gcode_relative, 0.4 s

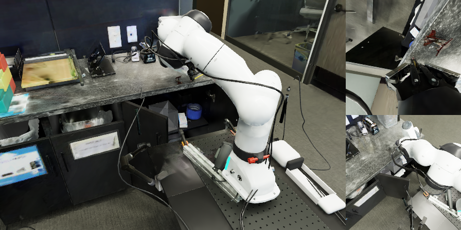R 717 -57 393, 19 -33 -93, 86 51 0, 7. Camera -589 482 1097, 78 -25 -57, -30 -95 0

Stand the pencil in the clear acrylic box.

G91 G1 X-0.7 Y0.9 Z3.0 A0.0 B0.0 C0.0 S0.1
